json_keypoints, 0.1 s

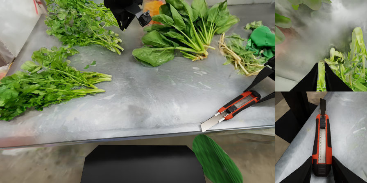R 384 -296 20, -37 65 -67, 87 50 1, 36. L 647 80 54, 16 13 -98, -69 72 -2, 13. Base. Camera 220 24 318, 50 1 -86, 1 -100 0
{"right": {"points": [427.7, -373.3, 100.5, 359.4, -309.8, 19.9, 407.8, -281.9, 20.2]}, "left": {"points": [627.4, 63.8, 171.6, 635.7, 91.3, 53.9, 658.3, 67.7, 54.5]}, "base": [0.0, 0.0, 0.000]}

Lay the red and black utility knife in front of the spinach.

{"right": {"points": [427.5, -373.3, 100.5, 361.3, -308.6, 20.0, 405.6, -283.0, 20.4]}, "left": {"points": [627.3, 63.3, 171.3, 628.5, 98.4, 53.4, 665.9, 59.2, 54.6]}}
